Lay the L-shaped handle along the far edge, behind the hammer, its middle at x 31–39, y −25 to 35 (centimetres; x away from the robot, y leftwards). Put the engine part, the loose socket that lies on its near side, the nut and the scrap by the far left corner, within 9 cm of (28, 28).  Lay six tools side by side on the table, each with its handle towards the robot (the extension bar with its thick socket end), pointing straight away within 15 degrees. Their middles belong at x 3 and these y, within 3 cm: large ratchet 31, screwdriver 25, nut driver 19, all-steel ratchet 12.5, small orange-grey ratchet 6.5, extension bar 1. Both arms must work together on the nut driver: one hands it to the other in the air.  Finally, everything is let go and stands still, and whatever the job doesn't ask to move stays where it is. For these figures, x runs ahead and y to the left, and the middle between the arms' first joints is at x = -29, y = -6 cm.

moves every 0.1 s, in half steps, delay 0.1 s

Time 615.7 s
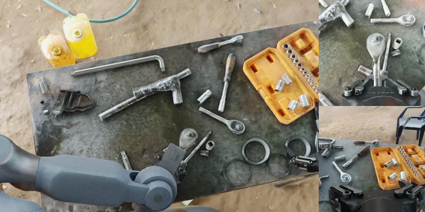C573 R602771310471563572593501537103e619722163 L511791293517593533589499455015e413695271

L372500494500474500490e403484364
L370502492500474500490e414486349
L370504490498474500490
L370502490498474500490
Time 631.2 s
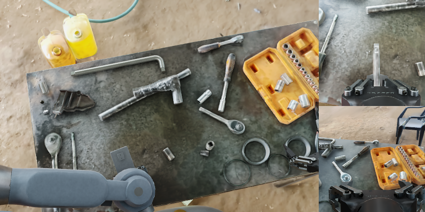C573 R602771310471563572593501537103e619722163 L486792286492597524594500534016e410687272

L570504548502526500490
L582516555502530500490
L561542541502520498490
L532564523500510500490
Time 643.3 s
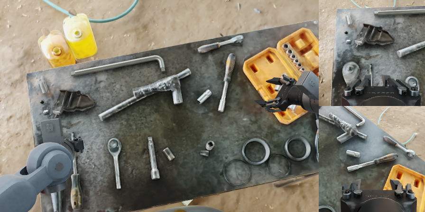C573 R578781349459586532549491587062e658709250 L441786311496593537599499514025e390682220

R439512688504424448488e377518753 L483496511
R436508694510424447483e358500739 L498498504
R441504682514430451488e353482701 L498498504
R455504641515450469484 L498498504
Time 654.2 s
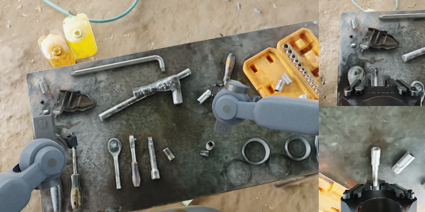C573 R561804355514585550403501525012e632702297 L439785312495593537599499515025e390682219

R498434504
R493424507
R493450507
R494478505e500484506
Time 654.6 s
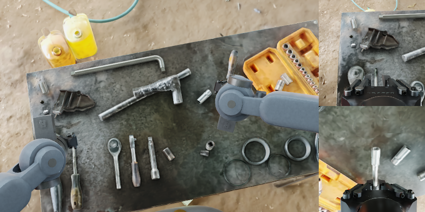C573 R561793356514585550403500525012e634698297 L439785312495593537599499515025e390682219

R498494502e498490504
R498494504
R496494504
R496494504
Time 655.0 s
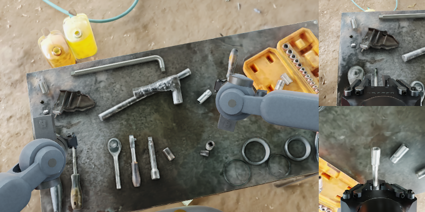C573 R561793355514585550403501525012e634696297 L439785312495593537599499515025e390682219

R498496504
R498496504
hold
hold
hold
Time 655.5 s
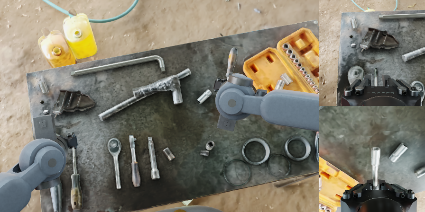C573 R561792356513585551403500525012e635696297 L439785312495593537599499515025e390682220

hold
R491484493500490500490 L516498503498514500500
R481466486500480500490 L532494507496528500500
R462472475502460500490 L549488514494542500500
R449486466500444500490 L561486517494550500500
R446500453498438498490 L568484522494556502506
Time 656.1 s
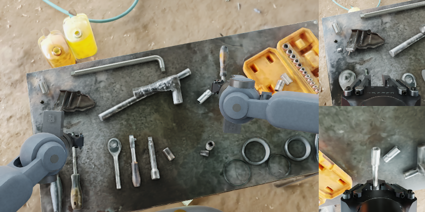C573 R553787352499585553400500498012e637693295 L449784314506594533599499485025e391678227

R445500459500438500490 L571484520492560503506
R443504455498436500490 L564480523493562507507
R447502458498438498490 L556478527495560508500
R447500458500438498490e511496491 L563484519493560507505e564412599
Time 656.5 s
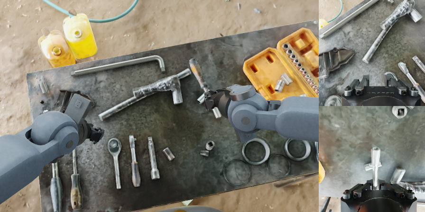C573 R541787344475585547412500453012e641689292 L466781317517596522582498443033e398662246

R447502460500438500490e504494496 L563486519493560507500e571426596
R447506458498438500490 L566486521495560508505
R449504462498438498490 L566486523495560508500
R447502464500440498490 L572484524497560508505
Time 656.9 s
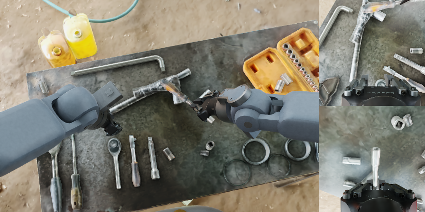C573 R528787335456585530443500418012e640686294 L480778320519598509549498413038e413648265

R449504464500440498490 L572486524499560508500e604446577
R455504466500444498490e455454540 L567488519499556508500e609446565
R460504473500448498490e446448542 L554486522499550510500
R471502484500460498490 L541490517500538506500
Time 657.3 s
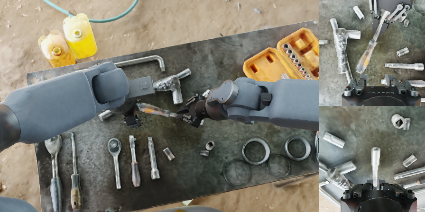C573 R517787327448585509483500401012e633681300 L494775324515599500509499400041e431640277

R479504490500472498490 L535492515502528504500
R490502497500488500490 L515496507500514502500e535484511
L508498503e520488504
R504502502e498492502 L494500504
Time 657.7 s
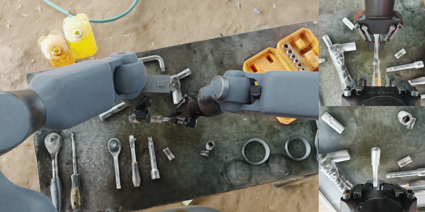C573 R514787326447585503495500400012e627677304 L499774326514599499497499400041e439637281

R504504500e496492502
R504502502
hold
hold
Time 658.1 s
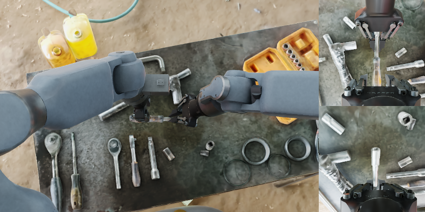C573 R514787326447585503495500400012e627676304 L498774326514599498497499400041e440638282

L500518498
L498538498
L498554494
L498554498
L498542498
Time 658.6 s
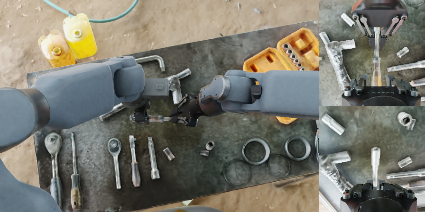C573 R514787326447585503495500400012e627676304 L498781325514599498497499400041e440641284

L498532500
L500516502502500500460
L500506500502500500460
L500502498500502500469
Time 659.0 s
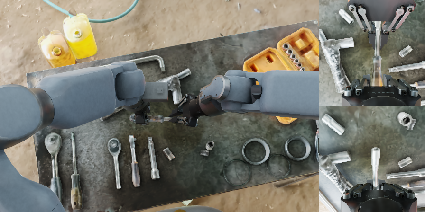C573 R514787326447585503494500400012e627676304 L498787326514599499497499400024e441645286

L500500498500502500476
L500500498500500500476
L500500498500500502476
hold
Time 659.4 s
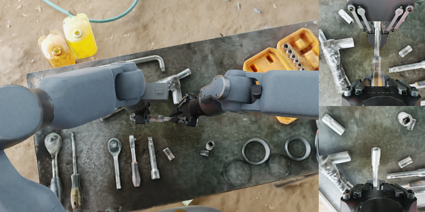C573 R514787326447585503494500400012e627676304 L498787326514599499497499400024e441645286

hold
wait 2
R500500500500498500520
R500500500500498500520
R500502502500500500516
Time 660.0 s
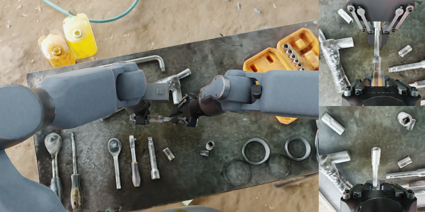C573 R514787326447585503495500400026e627676304 L498787325513599499497499400024e441645286

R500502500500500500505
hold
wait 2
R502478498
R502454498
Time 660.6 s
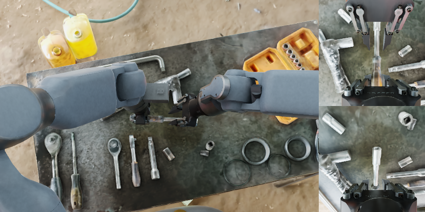C573 R514786325447585502495500400030e629674302 L498787325513599499497499400024e441645287

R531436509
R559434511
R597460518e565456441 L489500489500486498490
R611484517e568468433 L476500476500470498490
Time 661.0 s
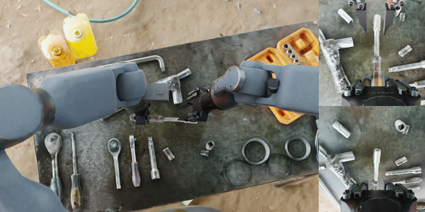C573 R525775327447585502496500400030e637669295 L498787325514599500501500400024e439644285

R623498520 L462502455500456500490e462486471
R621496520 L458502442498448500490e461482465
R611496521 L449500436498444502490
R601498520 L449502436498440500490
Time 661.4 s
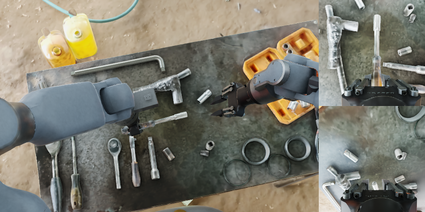C573 R550775330447585502496500400030e649666282 L489787317513599505538500408024e430643279

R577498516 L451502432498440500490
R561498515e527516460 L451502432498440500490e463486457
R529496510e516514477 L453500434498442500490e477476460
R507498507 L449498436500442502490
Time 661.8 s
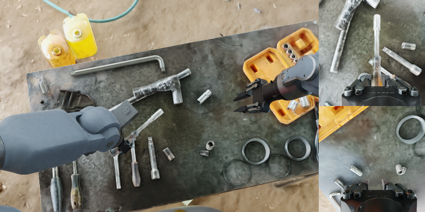C573 R561775332447585502496500400030e655667274 L480787306510599509571499430024e420643270

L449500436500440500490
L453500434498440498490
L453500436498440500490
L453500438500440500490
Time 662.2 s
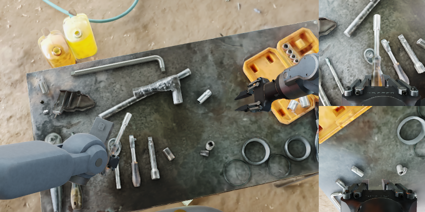C573 R562775333447585503495500400030e655668273 L468787293504599513597499474024e410644258

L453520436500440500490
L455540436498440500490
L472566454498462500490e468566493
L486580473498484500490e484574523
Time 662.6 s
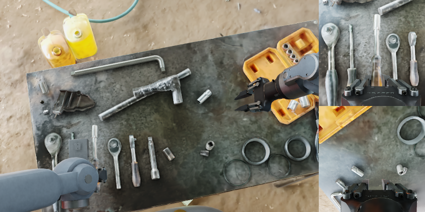C573 R562775333447585503495500400030e655668273 L459794282499599514599499512024e403651252

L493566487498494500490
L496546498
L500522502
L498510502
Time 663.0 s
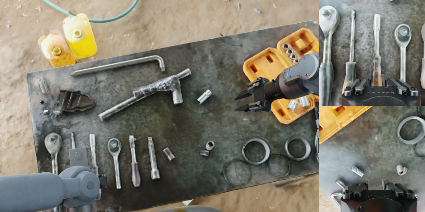C573 R562775333447585503495500400030e655668273 L459804281499599513599499514024e402660256

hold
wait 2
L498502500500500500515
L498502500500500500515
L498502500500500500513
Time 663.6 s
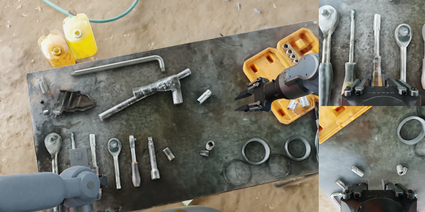C573 R562775333447585503495500400030e655668273 L459804281499599514599499514034e402660257

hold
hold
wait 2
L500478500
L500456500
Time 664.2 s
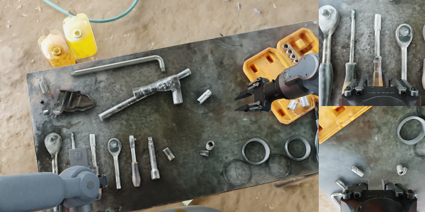C573 R562775333447585503495500400030e655668273 L458803281499599513599499514038e402659255

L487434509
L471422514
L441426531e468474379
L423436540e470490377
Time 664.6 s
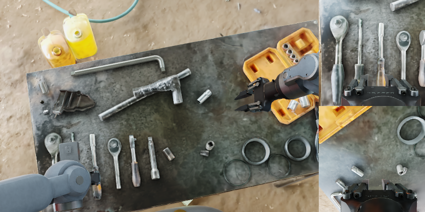C573 R562775333447585503495500400030e655668273 L452789283499599512599499513038e398652240

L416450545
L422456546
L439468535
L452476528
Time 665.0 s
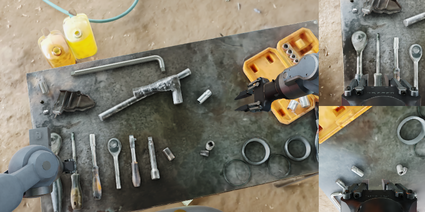C573 R562775333447585503495500400030e655668273 L438781290499599513599499514038e395650224

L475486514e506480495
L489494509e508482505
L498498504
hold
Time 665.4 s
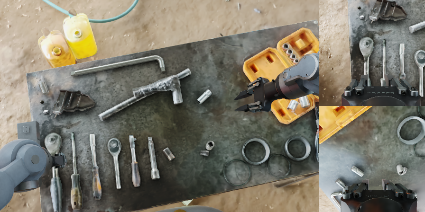C573 R562775333447585503495500400030e655668273 L434779291499599513599499514038e396648222

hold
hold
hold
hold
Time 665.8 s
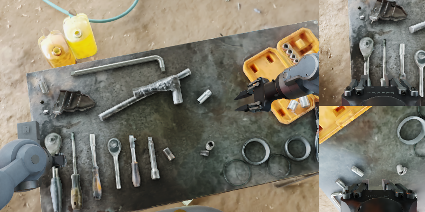C573 R562775333447585503495500400030e655668273 L434779292499599513599499514038e396648222

hold
hold
hold
hold
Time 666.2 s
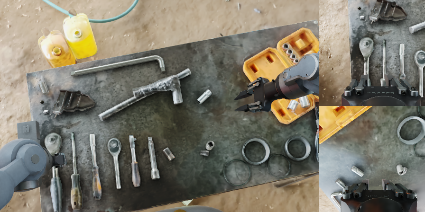C573 R562775333447585503495500400030e655668273 L434779292499599514599499514038e396648222

hold
hold
hold
hold
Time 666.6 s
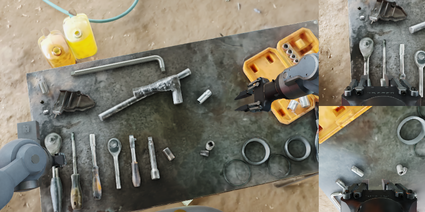C573 R562775333447585503495500400030e655668273 L434779292499599514599499514038e396648222

done
